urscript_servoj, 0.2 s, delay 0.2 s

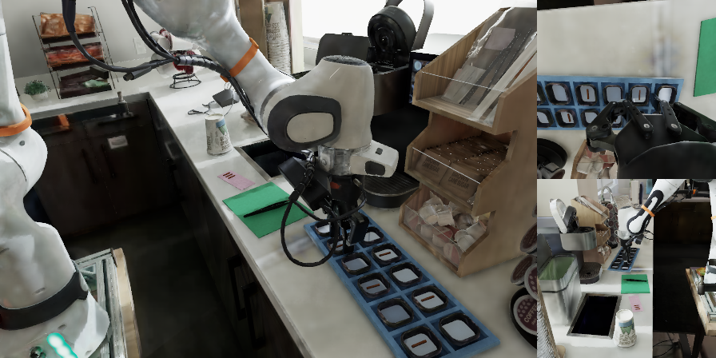R joints -14 14 1 -131 0 145 -6, 519 -121 22, 0 0 -100, 13 99 0, 50. Camera 193 -551 468, 34 80 -49, 89 -44 -9
servoj([-0.2530, 0.2397, 0.0219, -2.2798, -0.0074, 2.5292, -0.1054])
rq_move(110)

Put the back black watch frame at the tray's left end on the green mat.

servoj([-0.2485, 0.1910, 0.0244, -2.2657, -0.0061, 2.4666, -0.0941])
